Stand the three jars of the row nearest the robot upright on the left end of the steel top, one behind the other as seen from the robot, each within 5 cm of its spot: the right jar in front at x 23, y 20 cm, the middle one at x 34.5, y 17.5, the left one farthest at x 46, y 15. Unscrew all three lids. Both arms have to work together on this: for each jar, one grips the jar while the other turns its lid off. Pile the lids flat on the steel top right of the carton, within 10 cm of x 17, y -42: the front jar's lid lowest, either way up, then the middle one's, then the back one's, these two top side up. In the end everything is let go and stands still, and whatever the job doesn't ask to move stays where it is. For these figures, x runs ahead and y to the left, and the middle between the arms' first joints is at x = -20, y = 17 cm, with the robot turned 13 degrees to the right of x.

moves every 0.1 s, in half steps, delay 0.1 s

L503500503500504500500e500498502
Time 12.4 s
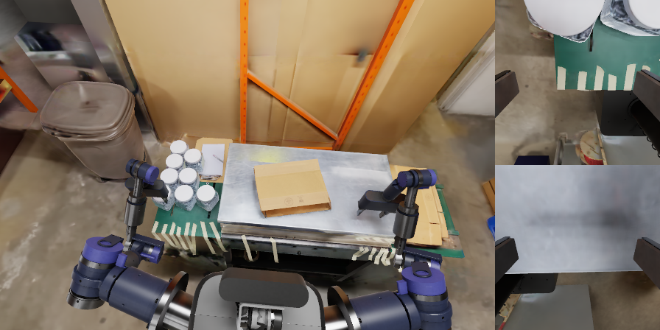C557 R636783368501600500599499489089e652771317 L396795389500600503600500493090e386782332

R502496500 L517498516502514500500e502496509
R502496500 L532498528502528500500e504492517
L546500538504542501500e503488523
L559500545504552501500e503484530
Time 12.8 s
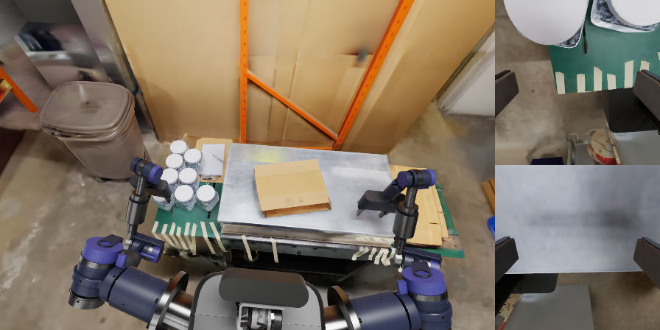C557 R636783368501600500599499489089e652771317 L402796392500600503596501472090e386780334

L569502546504560501500e504480534
L575504545504566501500e504478536
L582508545501570502500e505474540
L582512543501572502500e506472543
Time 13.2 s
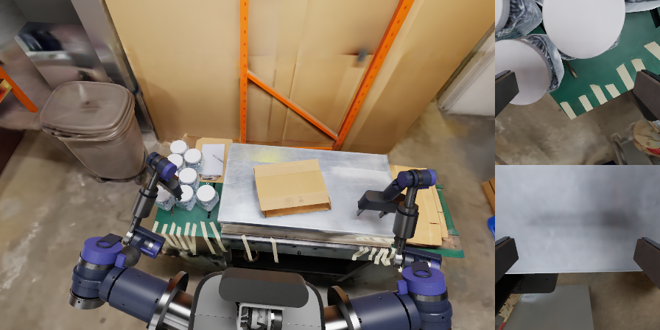C557 R636783368501600500599499489089e652771317 L417798401500600504570502429090e386776341

L580514536500572502500e505472540
L575516531500568502500e505470540
L569518527500564502500e505472536
L561520521499560504500e506472534
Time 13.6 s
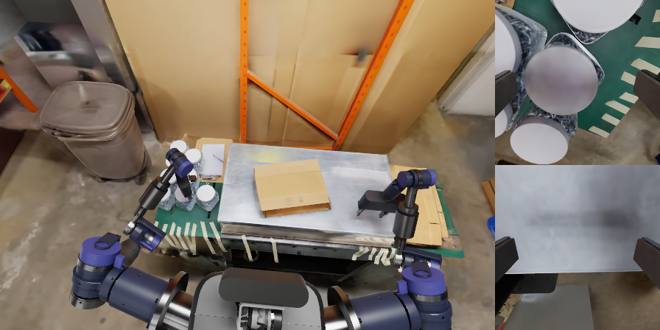C557 R636783368501600500599499489089e652771317 L433802407501600502524502403090e387771349

L551518517498554501500e504474532
L542518514498544501500e504476526
L532514512500536502500e505480522
L524510510500526500500e504486516
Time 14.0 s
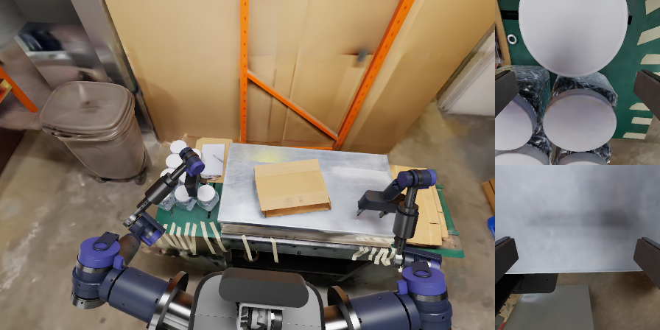C557 R636783368501600500599499489089e652771317 L442807408499600499489499401090e387766354

L514504510500514500500e503490511
L506498508e502494507
L503496505
L503496505
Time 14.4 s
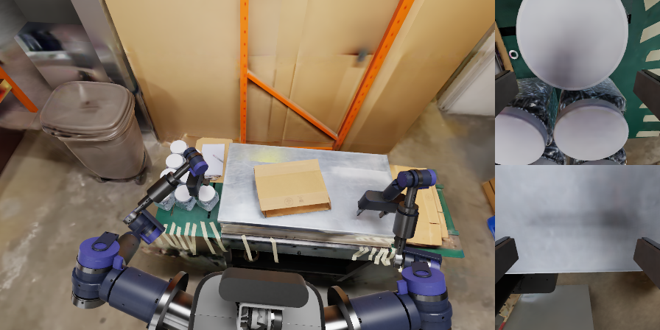C557 R636783368501600500599499489089e652771317 L443808409499600499483499402090e387765355

L503496505
L502496507
L503498505
hold
hold
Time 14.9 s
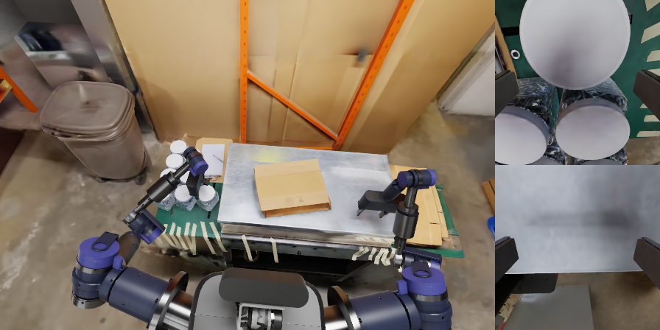C557 R636783368501600500599499489089e652771317 L443807409499600499483499402090e387765355

hold
L496510501
L494518501
L496514499
L498514500
L498516501
